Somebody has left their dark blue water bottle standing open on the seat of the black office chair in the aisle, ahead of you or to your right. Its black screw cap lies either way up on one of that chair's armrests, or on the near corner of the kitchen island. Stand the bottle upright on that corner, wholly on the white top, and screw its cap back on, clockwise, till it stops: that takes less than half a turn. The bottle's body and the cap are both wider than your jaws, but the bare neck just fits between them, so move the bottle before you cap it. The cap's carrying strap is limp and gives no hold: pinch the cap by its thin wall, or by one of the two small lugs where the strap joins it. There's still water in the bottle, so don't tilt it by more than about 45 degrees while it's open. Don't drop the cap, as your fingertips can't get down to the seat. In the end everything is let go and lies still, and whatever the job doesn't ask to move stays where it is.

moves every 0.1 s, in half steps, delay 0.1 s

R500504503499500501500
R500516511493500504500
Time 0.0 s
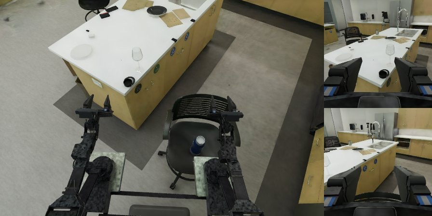C559 R571673373503492600600499496069 L423675375501494600600505499069

R499536525484500507500
R499556537476498509500
R499572545467500512500
R499586551461500515500
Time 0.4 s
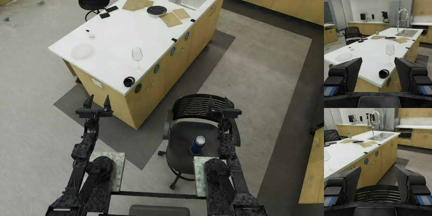C559 R571682377503504600600504496069 L423675375501494600600505499069

R497602555456502517500
R497620552450504520500
R495634547446506521500
R496648537443508521500
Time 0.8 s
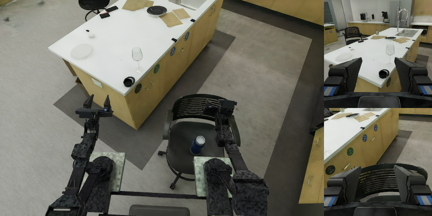C559 R572703386504534594599513491069 L423675375501494600600505499069

R494660525441510523500
R491666511440512521500
R490670496439514520500
R492670480439516520500
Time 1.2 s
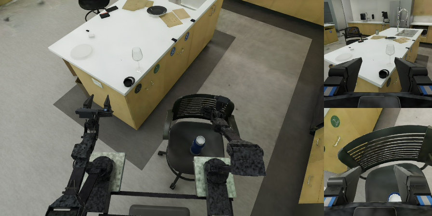C559 R572734388503567574595521477069 L423675375501494600600505499069

R491666464439516517500
R490658452442518514500
R492648442445518511500
R493634432447518509500
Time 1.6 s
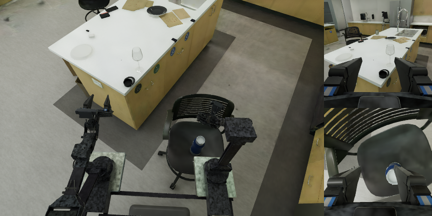C559 R570766380501591542589518457069 L423675375501494600600505499069

R495618431452514504500
R495600431456512503500
R495582436463510502500
R496562443470508501500
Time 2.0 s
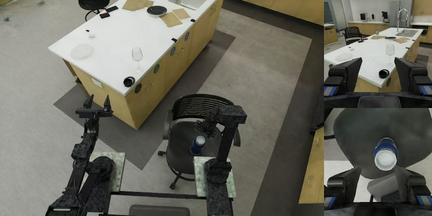C559 R570788367500599512582507443069 L423675375501494600600505499069

R495542457477504499500
R495524474486500500500
R496506493
R496496501
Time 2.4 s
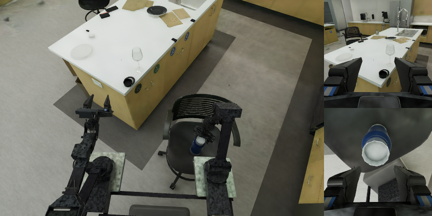C559 R570796359500600498579499439069 L423675375501494600600505499069

R496492504
R496492504
R494492506
R496492504
R497492503
R500494506
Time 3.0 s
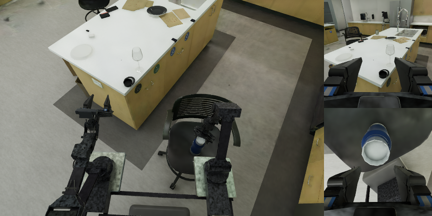C559 R569797359500600498580498440069 L423675375501494600600505499069

R500494506
R498494504
R499496501
hold
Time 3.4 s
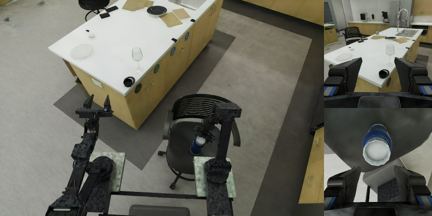C559 R569796360500600499580499440069 L423675375501494600600505499069

hold
hold
R503514503500506500500
R501530504500510500500
R503542503500508500500
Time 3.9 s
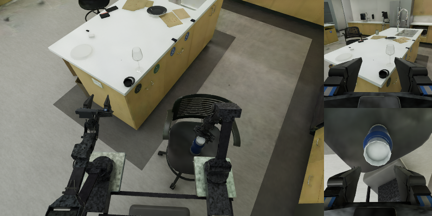C559 R569796360500600499580499439069 L423675375501494600600505499069

R504546502
R506544500
R507538499
R507530499
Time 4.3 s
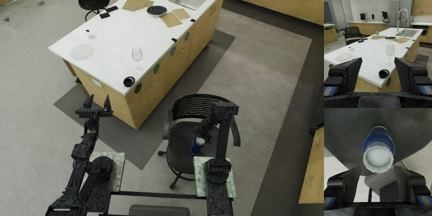C559 R569802361500600500579500438069 L423675375501494600600505499069

R508524503
R511522503
R511518503
R514516506
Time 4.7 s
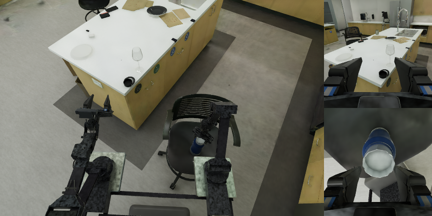C559 R570805362500600500578500438069 L423675375501494600600505499069

R514516506
R514516503
R511512500
R509510497
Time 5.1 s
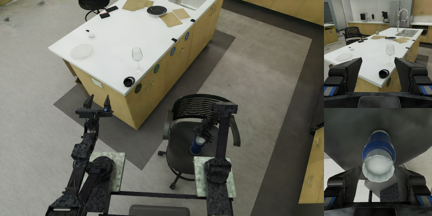C559 R571807364500600500578500438069 L423675375501494600600505499069

R507508496
R506508494
R506508494497504500460
R506508494497504500460
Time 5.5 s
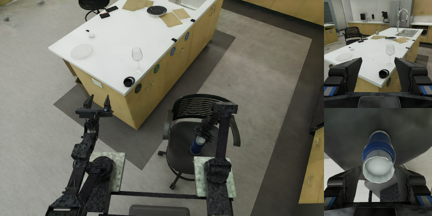C559 R571807364500600500578500438067 L423675375501494600600505499069

R504508496497502500460
R503508494497502500460
R503506494497502500460
R502506493
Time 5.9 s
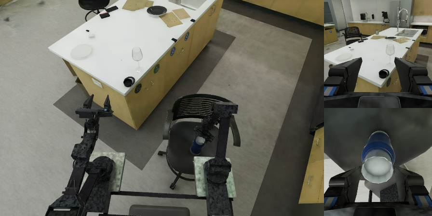C559 R571807364500600499578499438065 L423675375501494600600505499069

R503506494
R502506493
R502506493
R504506493
R502506493
R502506493
R502506493
R502506493
R503506494
R504506493
R502506493
R502506493
R503506492
R503484492
R502462493
R500434497500494500490
R498414504503488500490
R497428506503488500490
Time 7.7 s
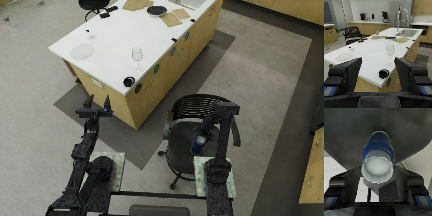C559 R572801364500600498580498439065 L423675375501494600600505499069

R496428504503486500490
R494422500500484500490
R491410503501480501490
R491436503501486501490
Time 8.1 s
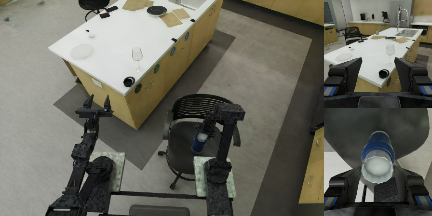C559 R571788364500600498585499447065 L423675375501494600600505499069

R491436503503486500490
R490428501500484500490
R490412504503478500490
R493438504503484500490
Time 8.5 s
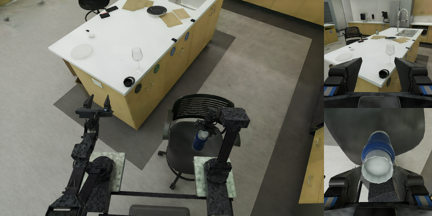C559 R570777364500600498589499455065 L423675375501494600600505499069

R493438504503486500490
R491428503500482500490
R490412507503480500490
R490438510503486500490
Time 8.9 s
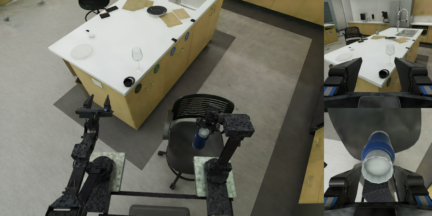C559 R569766363500600497593499464065 L423675375501494600600505499069

R493438513504486502490 L524516511497508500500
R493428513504482502490 L549532520494516500500
R491412514506480500490 L567544527492524497500
R491432517506486500490 L552534520494518497500
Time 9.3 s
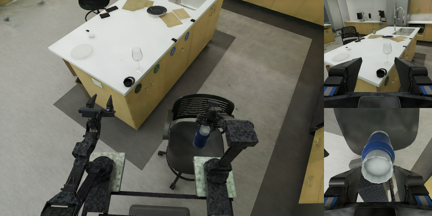C559 R569755363499600496596500473065 L428678377507496600600506493069

R490432515506484500490 L552532517494518497500
R490426515503482500490 L560536517494520497500
R487412518503478500490 L572542517493522498500
R488432517506484500490 L553530513496516498500
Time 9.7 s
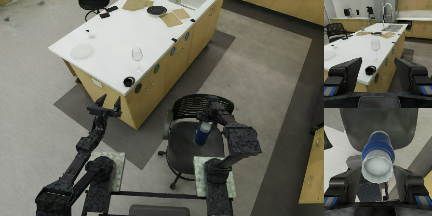C559 R568744363499600496598500483065 L438684381518500598598505482069

R484436521506482500490 L555530509496516498500
R477430528506476500490 L561534509493518498500
R471420530506472500490 L575540506493522498500
R477438525507480502490 L556526504496518498500
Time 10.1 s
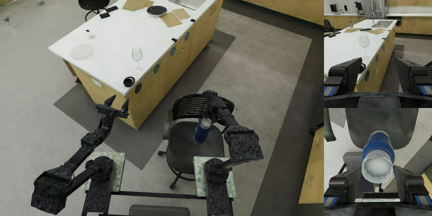C559 R565734365500600496600500495065 L448691383528504596596504471069

R471446528506480503490 L558522503496516498500
R464448534506476503490 L564526503496518498500
R452444540506472503490 L578528501496522498500
R461460532504480502490 L558514503499516499500
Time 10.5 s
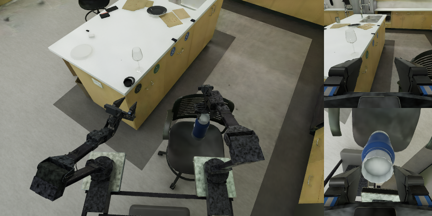C559 R561725369499600498600501509065 L458698383539508592592503461069

R455472531504480502490 L558514500499516499500
R445476535504476502490 L567516497497518497500
R434474541504472502490 L581520495497522497500
R448480533504478502490 L561512497500516497500
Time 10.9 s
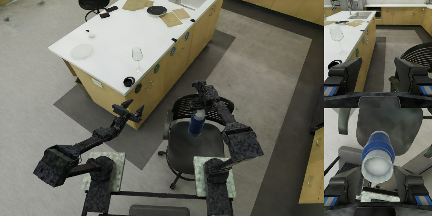C559 R553721373499600498598502522065 L469704383548512587587502452069

R444484531503478503490 L560510493500514497500
R435486534503476503490 L565514490497516497500
R420488538506472503490 L578520486496520498500
R436488528506480503490 L558512492499514499500
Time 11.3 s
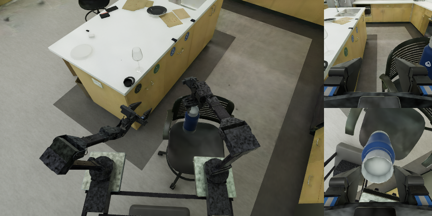C559 R544720378499600498594502535065 L479709381556515581582501443069

R436488525504480504490 L560510487500514497500
R429486526504478504490 L567512483500516497500
R414486526504474504490 L577518477499520499500
R430488519504480504490 L557508485499514499500
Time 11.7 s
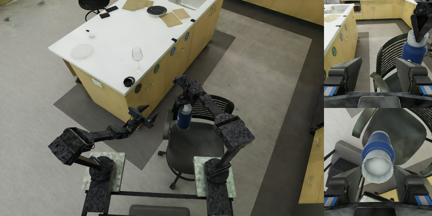C559 R533719381498600499588503547065 L490715378564517575576500435069

R429488515504480504490 L531496492500508497500
R423486515506478503490 L514486500
R415484515506476503490 L508486503
R430484511504480504490 L508486503
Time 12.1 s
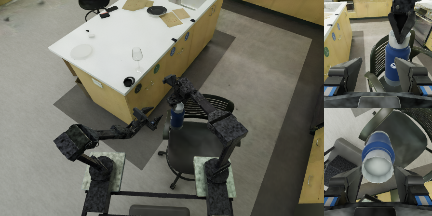C559 R522719383497600499582503557065 L495717376567519572573500432069

R442484508504484504490 L507484502
R449484507503486503490 L506482503
R453486506506488503490 L504484502
R453484503504488504490 L504488499
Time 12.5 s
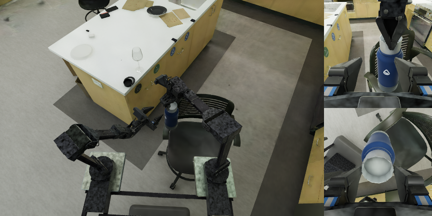C559 R513719383497600498576503565065 L495716376567518572573500432069

R459484503504490504490 L503490500
R467484506504492504490 L503494500
R469484505504492504490
R469484505504492504490
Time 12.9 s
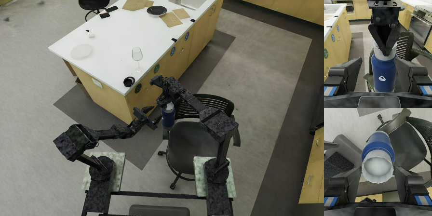C559 R509719383497600498573504568065 L496715376567517572573499432069

R469482505504494504490
R467482503504494504490
R474482502504494504490
R480484502504496504490
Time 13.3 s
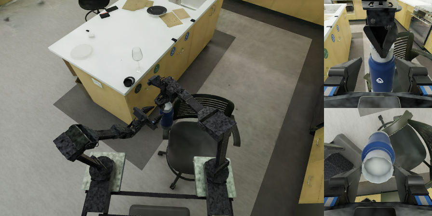C559 R506719383497600498571504571065 L496715376567517572573499432069

R484484504504498504490
R486484505504498504490
R486484505504498504490
R486484505504498504490
R489488503
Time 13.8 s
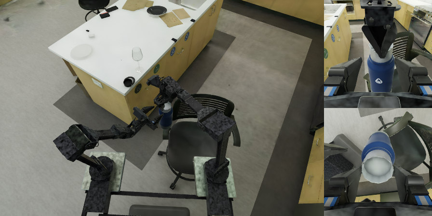C559 R505718383496600499570504571065 L496715376567517572573499432069

R493492501
R496494498
R499494501
hold
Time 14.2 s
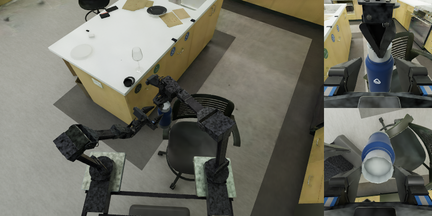C559 R504717384495600499570504572065 L496715376567517572573499432069

hold
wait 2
L504508502
L507516504
L510522504
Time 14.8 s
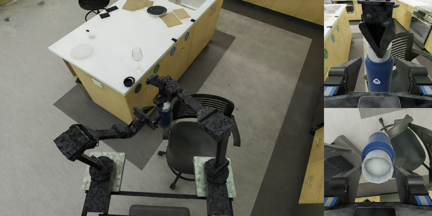C559 R504717384495600500570504572065 L496715377567517572573499432069

L510524504
L514516506
L517508509
L518506510
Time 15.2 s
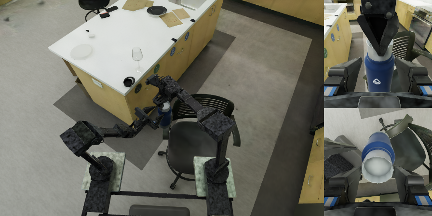C559 R504717384495600500570504572065 L497718379567517572573499432069

L519504512
L519504512
L518506513
L521504516
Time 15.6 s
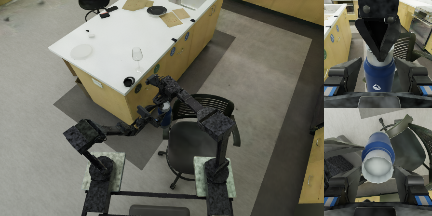C559 R504717384495600500570504572065 L500718381567516572573499432069

L522504518
L521504516
L519506515
L517504512
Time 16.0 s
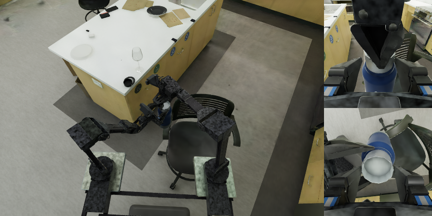C559 R504717384495600500569504572065 L503718385567516572573499432069

L514502512
L512502510
L512502510
L511504509
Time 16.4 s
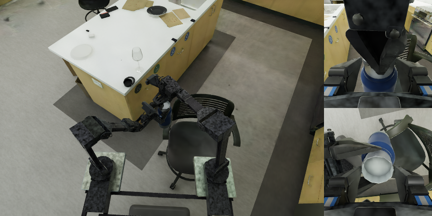C559 R504717384495600500569504572065 L506719387567517572573499432069

L507504504
hold
L501502499500500500460
L501502499500500500460
